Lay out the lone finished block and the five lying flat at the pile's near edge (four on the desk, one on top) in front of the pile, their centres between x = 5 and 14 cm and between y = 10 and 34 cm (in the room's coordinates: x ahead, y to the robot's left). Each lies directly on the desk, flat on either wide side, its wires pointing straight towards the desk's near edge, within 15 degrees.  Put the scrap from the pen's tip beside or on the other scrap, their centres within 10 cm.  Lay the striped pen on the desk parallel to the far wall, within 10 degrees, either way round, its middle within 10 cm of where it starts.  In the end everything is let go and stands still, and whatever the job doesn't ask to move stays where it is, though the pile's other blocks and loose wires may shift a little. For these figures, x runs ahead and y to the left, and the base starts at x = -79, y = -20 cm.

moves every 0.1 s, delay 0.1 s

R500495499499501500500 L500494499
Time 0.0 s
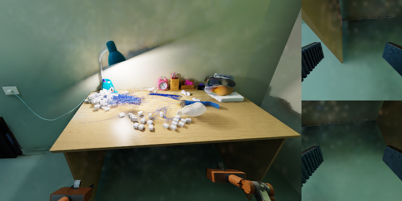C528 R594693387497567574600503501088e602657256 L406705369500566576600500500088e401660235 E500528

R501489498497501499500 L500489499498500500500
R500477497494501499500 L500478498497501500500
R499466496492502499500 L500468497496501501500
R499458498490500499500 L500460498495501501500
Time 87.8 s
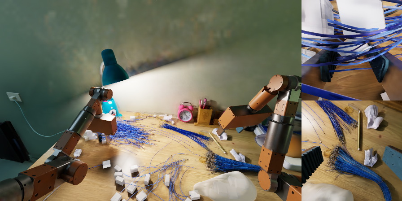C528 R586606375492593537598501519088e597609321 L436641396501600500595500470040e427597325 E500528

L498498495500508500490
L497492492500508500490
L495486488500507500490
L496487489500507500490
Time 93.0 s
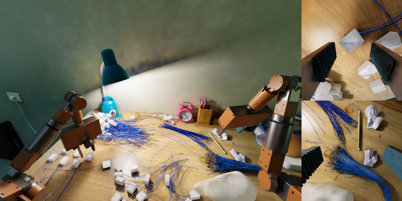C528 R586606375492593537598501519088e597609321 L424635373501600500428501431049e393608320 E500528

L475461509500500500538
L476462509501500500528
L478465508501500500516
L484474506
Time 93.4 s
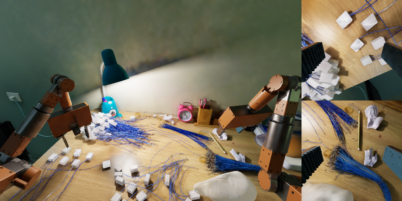C528 R586606375492593537598501519088e597609321 L413618377501600500428501431085e388596325 E500528

L489483504
L494492502
L498498500
hold
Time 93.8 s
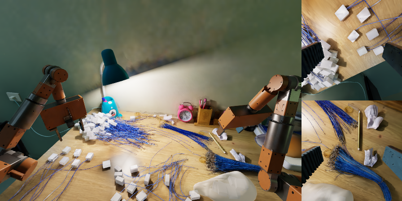C528 R586606375492593537598501519088e597609321 L409611378500600501428501431087e386591326 E500528

hold
R499502504499499499500e502498501
R498509512496498497500e506496502
R498520521493498496500e511495502
R501531526491498496500e515495502
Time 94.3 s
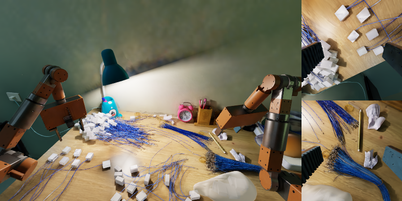C528 R586609379494594533598499521088e599608321 L409611378500600501428501431087e386591326 E500528

R504539526489500497500e517494502
R508543524489502498500e518493502
R512544518489503498500e517494501
R513536512492504498500e513494501
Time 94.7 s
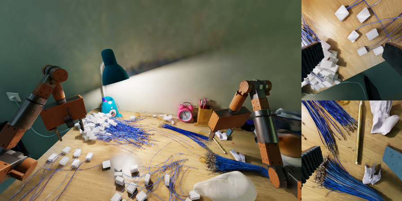C528 R587626390498598518598498521088e605606322 L409611378500600501428501431087e386591326 E500528

R510523505495503499500e508497500
R505508501e503498500
hold
hold
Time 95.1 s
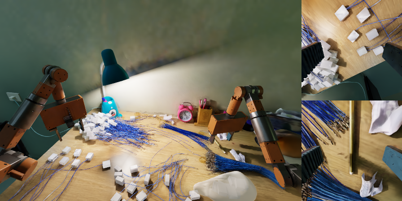C528 R591634392500599512598498518088e609605322 L409611378500600501428501431087e386591326 E500528

hold
hold
R500502500498500500460
R500503500497501500460
R500503500498501500460
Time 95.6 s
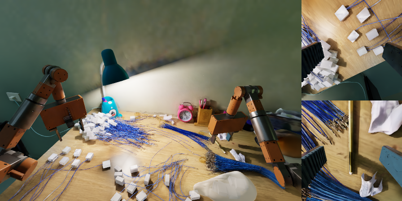C528 R591634392500600510598498518073e609604322 L409611378500600501428501431087e386591326 E500528

R500504500498500500460
R500503500498500500470
R500502500498500500482e490501501
R500503500498500500494e489502501
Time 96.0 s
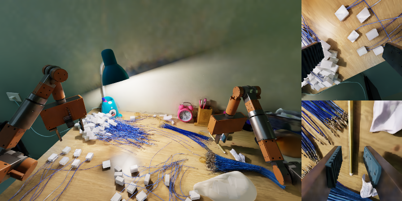C528 R591636392500600507599499517029e608603323 L409611378500600501428501431087e386591326 E500528

R497504499
R499504500498500500500
R500503500
R500502500498500500500
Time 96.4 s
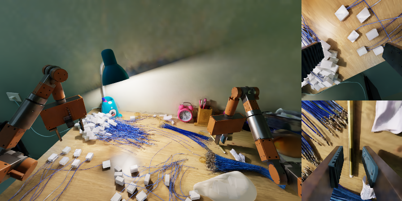C528 R591637392500600504599499517026e605603324 L409611378500600501428501431087e386591326 E500528

R500504500497500500500
R500504500e491499501
R500503500498500500500e491500501
R498503499
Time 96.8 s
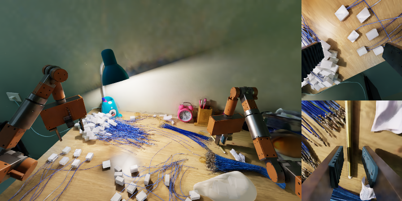C528 R592639392501600501599499517026e603602324 L409611378500600501428501431087e386591326 E500528

R499503499
R500503500
R500504500
R500505500
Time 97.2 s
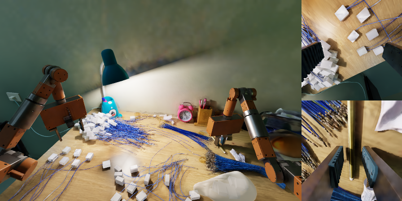C528 R591640392500600500599500517026e602603324 L409611378500600501428501431087e386591326 E500528

R500503500
R500502500e492502500
R500504500e491502500
R498505500
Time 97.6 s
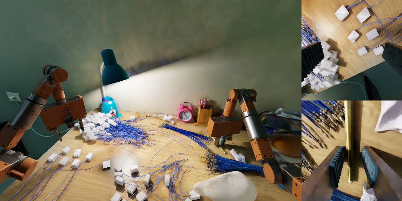C528 R591642392501600500599499517026e601604324 L409611378500600501428501431087e386591326 E500528

R499504500
R500500500
R500500500
hold
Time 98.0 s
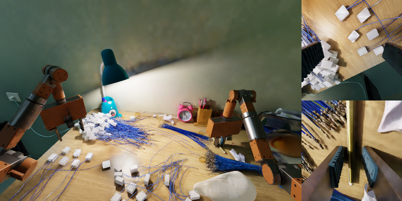C528 R591642392500600500598500517026e600604324 L409611378500600501428501431087e386591326 E500528

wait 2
R500500500
R500500500500500500475
R500500500500500500475
R500500500500500500484
R500500500500500500494
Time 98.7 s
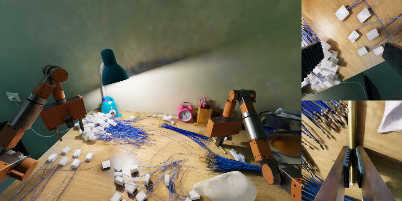C528 R591642392500600500598500517007e600604324 L409611378500600501428501431087e386591326 E500528

R500500500500500500494
R500500500500500500494
R500495499501500500494
R500489499503500500494
R501483499503500500494
R501478499503500500494
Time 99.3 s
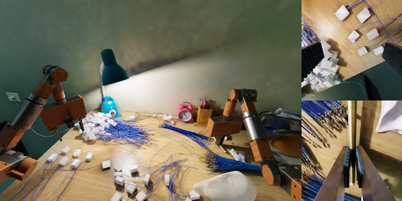C528 R591640392501600502598499517007e600605323 L409611378500600501428501431087e386591326 E500528

R501481499503500500494
R501485500503500500494e494500500
R501492500e494501500
R499498500
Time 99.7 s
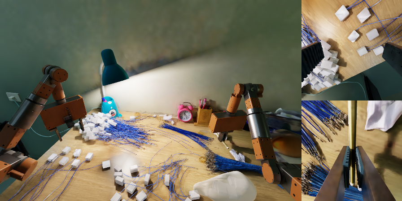C528 R592633392501600506599498516007e600604324 L409611378500600501428501431087e386591326 E500528

hold
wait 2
R505499501501493499494
R509499502501485499494
R511499502500483498494
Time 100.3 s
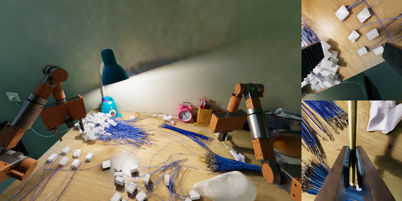C528 R592632391500600507598498522007e600604324 L409611378500600501428501431087e386591326 E500528

R511499501500482498494
R511498502501482498494
R512499502501483498494
R512499502501483498494
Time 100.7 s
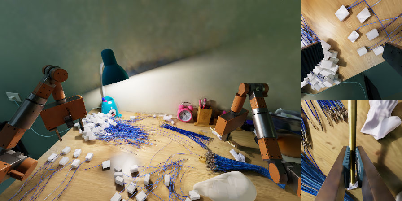C528 R597632392501600508586495551007e605603323 L409611378500600501428501431087e386591326 E500528

R512499502501482498494e505500499
R511499501500482498494e503500499
R509500501500482499494
R511500502501482498494
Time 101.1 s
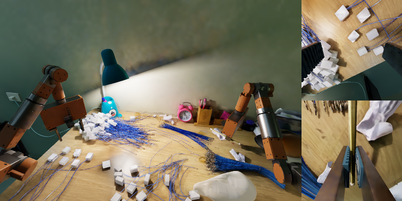C528 R602631393501600509568492573007e609603323 L409611378500600501428501431087e386591326 E500528

R512501502500483498494
R512501502500483498494
R512500502500482497494
R511501501500482497494
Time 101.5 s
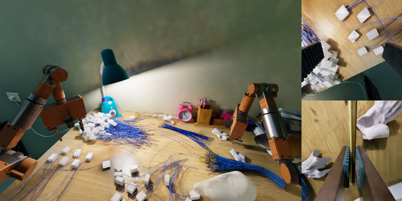C528 R606632394501599510548491587007e613602322 L409611378500600501428501431087e386591326 E500528

R511502502500483498494e503501498
R510506502499485499494e500501499
R507509501498488500494
R504511499497494500494
